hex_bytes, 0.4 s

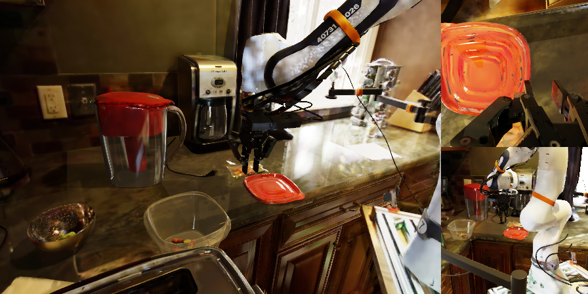R 97 321 633, 0 100 -1, -94 0 -33, 30. Camera 409, 1 38 92, 100 -4 0

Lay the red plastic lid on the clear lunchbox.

7DE7D989180480182DA96
